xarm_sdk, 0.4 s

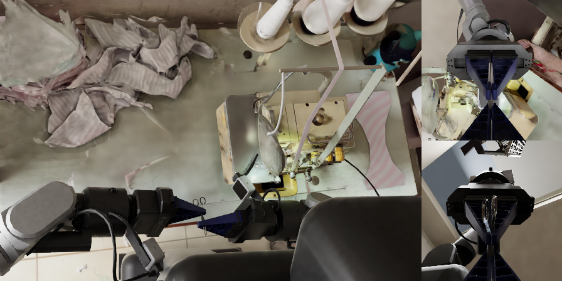R 120 55 228, 8 97 25, -48 25 -84, 3. L 141 54 216, -8 -97 -24, -50 25 -83, 4. Camera 142 196 1012, 18 -20 -96, -3 -98 20
right.set_servo_cartesian([119.9, 54.6, 228.3, -73.7, 28.9, 3.3])
right.set_gripper_position(29)
left.set_servo_cartesian([141.4, 53.8, 215.7, -106.4, -30.5, -176.3])
left.set_gripper_position(29)

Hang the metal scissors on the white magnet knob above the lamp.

right.set_servo_cartesian([119.9, 54.6, 228.3, -73.7, 29.0, 3.3])
right.set_gripper_position(235)
left.set_servo_cartesian([141.4, 53.8, 215.7, -106.4, -30.6, -176.3])
left.set_gripper_position(0)
